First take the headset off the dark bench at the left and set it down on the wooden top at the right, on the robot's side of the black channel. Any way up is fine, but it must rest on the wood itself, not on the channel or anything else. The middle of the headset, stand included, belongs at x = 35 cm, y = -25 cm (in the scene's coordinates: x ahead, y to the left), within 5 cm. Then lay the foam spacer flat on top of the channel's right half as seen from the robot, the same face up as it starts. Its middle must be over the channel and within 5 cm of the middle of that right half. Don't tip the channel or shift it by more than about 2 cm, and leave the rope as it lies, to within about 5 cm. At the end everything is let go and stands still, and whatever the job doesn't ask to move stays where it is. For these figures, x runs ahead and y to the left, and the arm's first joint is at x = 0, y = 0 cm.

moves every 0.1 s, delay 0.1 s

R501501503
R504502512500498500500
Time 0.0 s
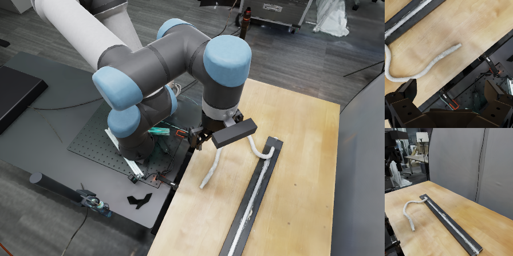C559 R514630317502600498409501458085

R507505526501495500500
R511508543502491500500
R513512562503488500500
R512515580503484501500
R508518597504481501500
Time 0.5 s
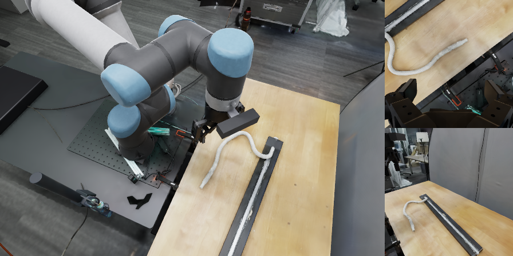C559 R517631326503600499412502452085

R501521610504479501500
R490523621504476502500
R478525627504475502500
R478520599503480502500
R466521600503479503500
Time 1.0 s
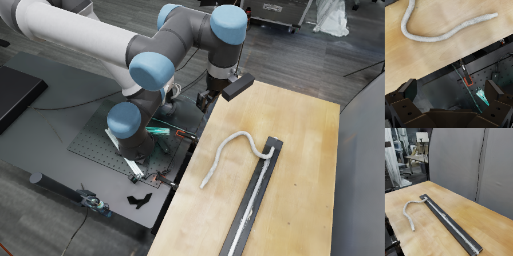C559 R517637358501600503425503434085

R455521599503478503500
R441523604503476504500
R427525605503474505500
R439520579502480504500
R432520572501480504500
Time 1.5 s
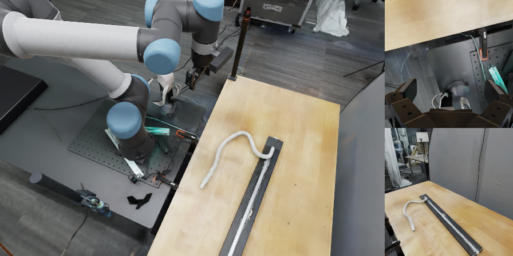C559 R504643389497600506442503418085

R427520564501480504500
R420520560500480504500
R416520554500480504500
R418519545500481504500
R425517534500483504500
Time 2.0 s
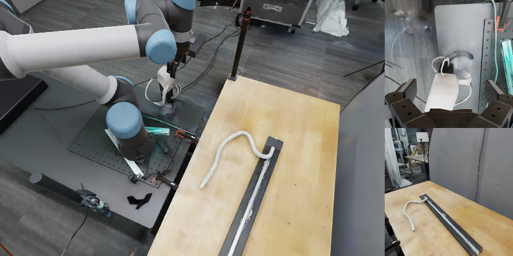C559 R482649408492599506460502408085

R437514525500486503500
R453511516500490503500
R469508509500493502500
R481505505500496501500
R489504502
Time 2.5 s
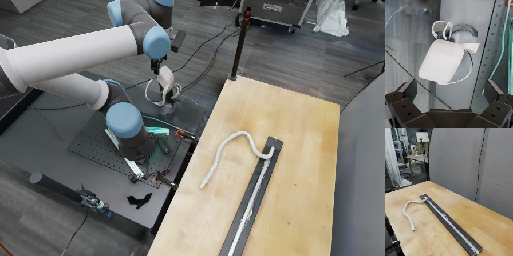C559 R465652416488599504473501404085

R494503500
R496502500
R497502499
R498502500
hold
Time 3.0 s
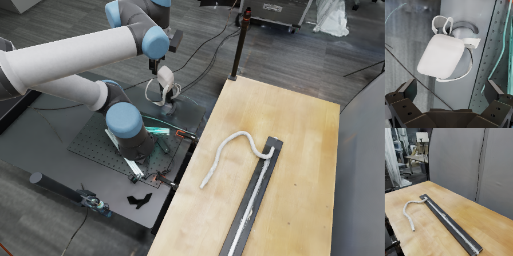C559 R464653416488599504474501403085

hold
hold
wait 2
R504501501497504495500
R508503502493508489500
R510505503491512484500
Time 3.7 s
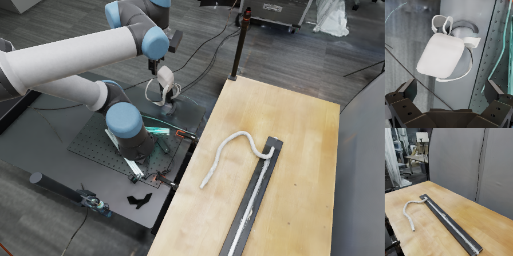C559 R463653416489599504474501404085

R512507504489514481500
R512509505488515479500
R512510505488516478500
R512511504487516478500
R511512504487516477500
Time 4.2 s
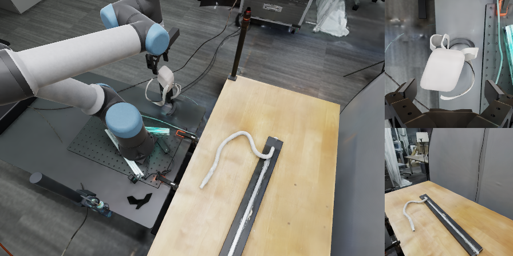C559 R467655417508599493460496408085

R510513503487516477500
R509514502487516477500
R507514502487516477500
R506514501487516477500
R505514501488516477500
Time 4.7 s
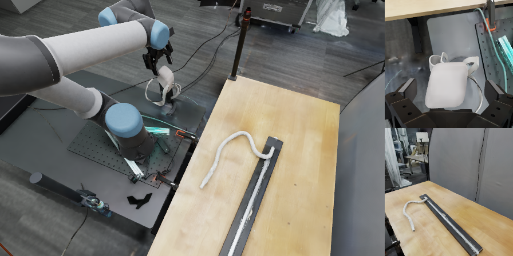C559 R469659418528593476444496417085

R504513501488515477500
R503516501491512482500
R502518501494508488500
R502520501496504493500
R501520501498502496500
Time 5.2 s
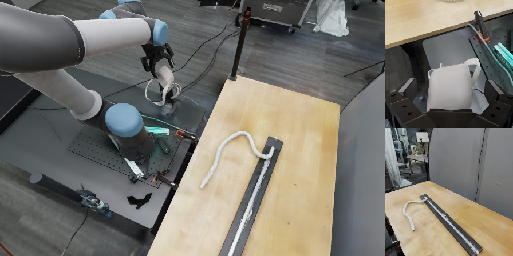C559 R470664418541583462432500426085

R501521500
R501518500
R501516500
R501511500499500500460
R501507500500500500460
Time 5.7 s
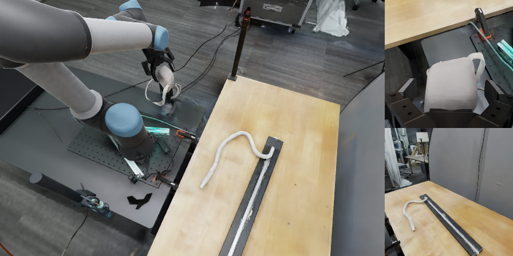C559 R470670419543581461431501427085

R501504500500500500460
R500502500
R500501500500500500460
R500501500499500500460
R500501500499500500460
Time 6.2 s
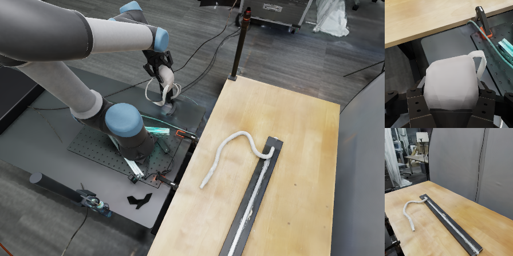C559 R470671419543581461432501427052

R500501499499500500460
R500501499499500500460
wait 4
R500492499
R500483500
R501471492504500505490
R501460486509499509490
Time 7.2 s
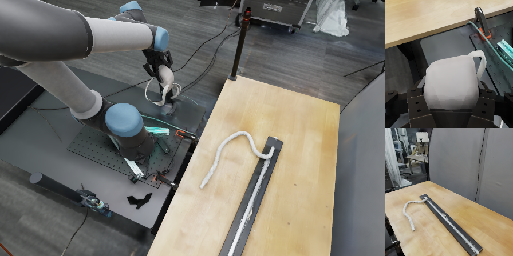C559 R470670418542581460432500427052

R506453480514499514490
R510449476517499517490
R516448474518499518490
R521448474519499518490
R526449474519499518490
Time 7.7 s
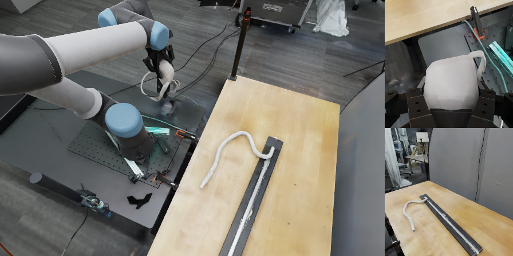C559 R472658412530591471432499427052

R529450474520499518490
R524462481515499513490
R517473487511500509490
R510483493506500504490
R506490496503500502490
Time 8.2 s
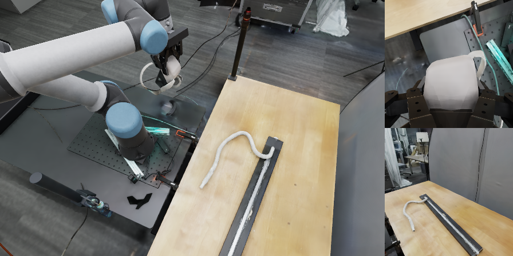C559 R479646406514598487433499426052

R503493498
R502495499
R502496500
R501497500
hold
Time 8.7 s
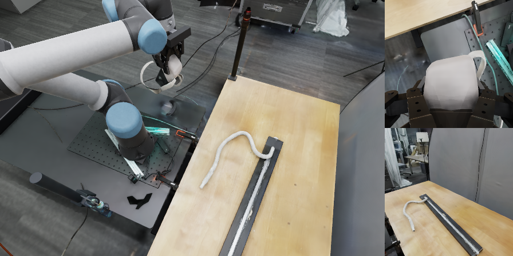C559 R480644405512599489433500426052

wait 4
R502501500
R508501498499500501490
R517501494498499503490
R530502489497499506490
R543502483496499509490
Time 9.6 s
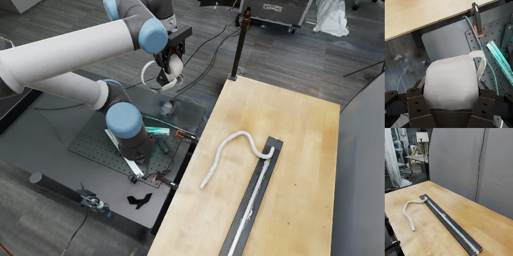C559 R482643405512599488433499426052

R556503475495499512490
R567505466496499515490
R577507454497498518490
R584510441499498521490
R588514426501498523490
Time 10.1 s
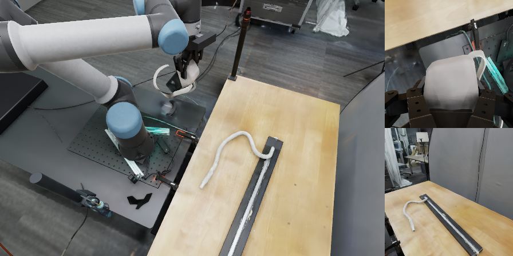C559 R499644397500599484435488425052

R589518410504498524490
R568516426504499519490
R565520413508499519490
R560524399511499520490
R558531378516499521490
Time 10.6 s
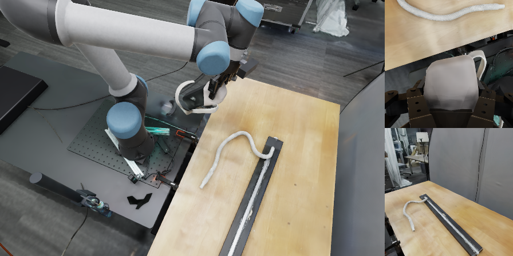C559 R523648374479597486440476424052

R544526399514500517490
R536531385517500516490
R526536374521501515490
R517530398517501511490
R508536383521501510490
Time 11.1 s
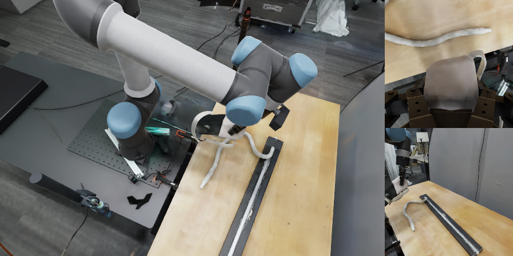C559 R537656341461592501445477420052

R496542374524502508490
R494535398520502506490
R483541388523503505490
R471545383525503503490
R473537407521503502490
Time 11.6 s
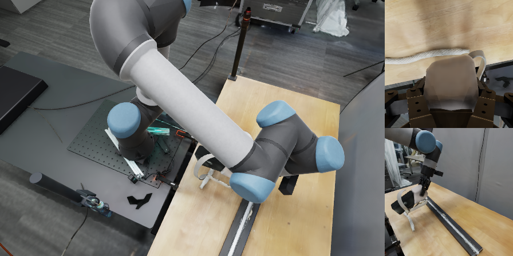C559 R538667307454586520445490417052

R462541401523503500490
R453544402524504497490
R444548400525505495490
R438549404525505494490
R436547414523505493490
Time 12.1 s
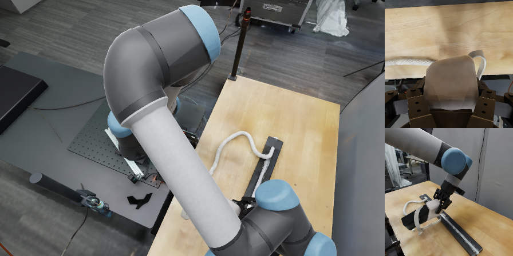C559 R527679276456579542442510419052

R440542428520505493490
R448535444516504493490
R460526461512503495490
R474517476508502496490
R484511487505502498490
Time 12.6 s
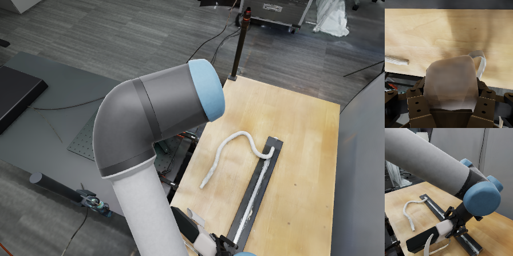C559 R511691255463573558440529425052

R491506494503501499490
R495504498
R497503500
R498502501
R499502501
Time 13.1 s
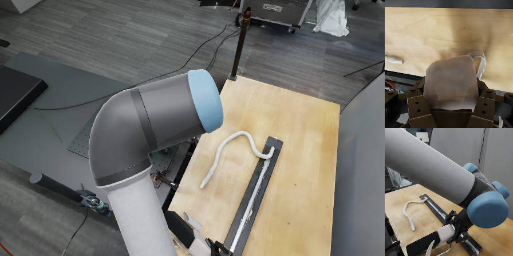C559 R508693253464572560440532426052

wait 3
R500501500
R500502500
R500502500
R500503500
R500504500
R500504500
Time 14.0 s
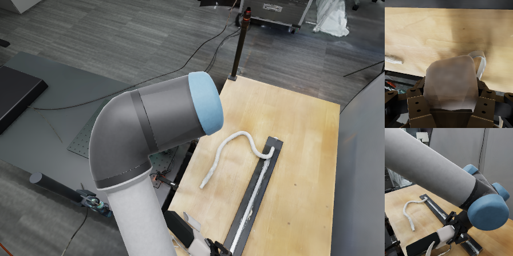C559 R508693253464571561440532427052

R500505500
R500505501
R500504501
R499504501
R499504501
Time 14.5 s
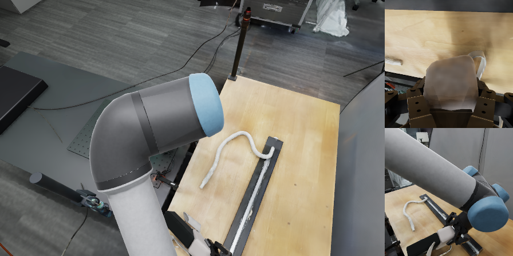C559 R508695253464571560440532427052

R499504501
R500504501
R500504501
R500505501
R500505501
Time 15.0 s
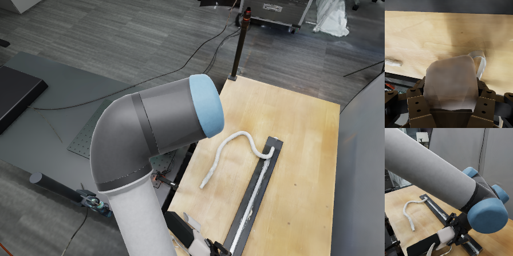C559 R508696253464571561440532427052

R500505501
R500505501
R500505501
R500505501
R500505501
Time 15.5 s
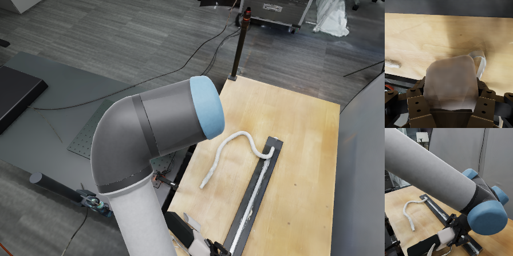C559 R508697253464571561440532427052

R500504501
R500500500
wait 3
R501499500500500500533
R501499500500500500533
R501499499500500500533
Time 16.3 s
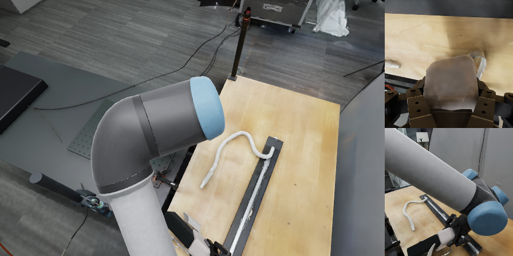C559 R508697253464571561440532427052

R500499499500500500533
R500498499500500500527
R500498499500500500513
R501480490
R503463482
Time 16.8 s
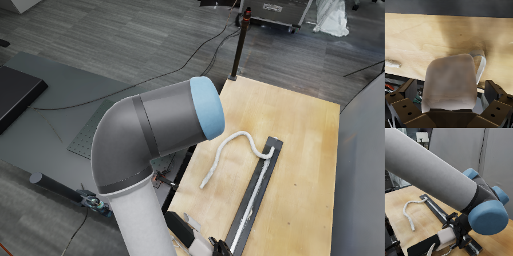C559 R508696252464571561440532427085

R504443472
R504428465
R511426489499493496500
R517429515499486492500
R515447522498486493500
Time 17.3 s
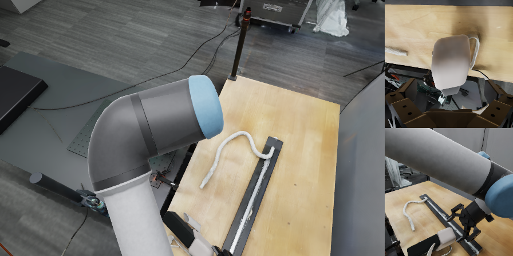C559 R509681246464571561441533426085

R512465522499489494500
R507480515499493496500
R504489509499496498500
R502494505
R501496503
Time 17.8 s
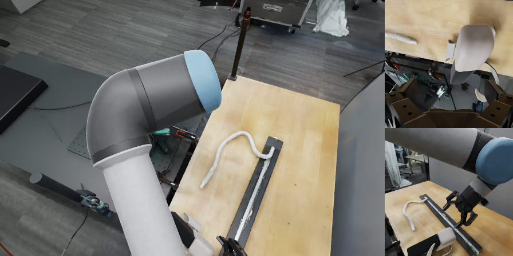C559 R513671251462573556451536421085

R500498502
hold
hold
hold
hold
